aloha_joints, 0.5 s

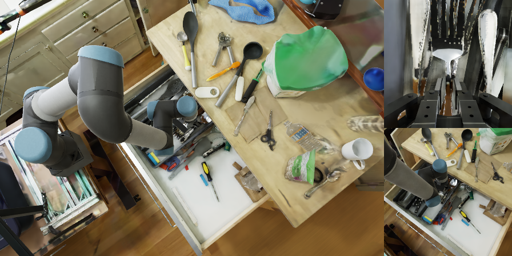R joints -208 -43 115 -163 -88 136, 547 -132 69, 5 2 -100, -28 96 0, 14. Camera 386 -410 1410, 11 18 -98, 85 -53 0
[-3.637, -0.757, 2.000, -2.849, -1.534, 2.365, 0.16]

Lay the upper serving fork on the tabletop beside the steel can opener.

[-3.636, -0.757, 2.000, -2.849, -1.534, 2.366, 0.00]
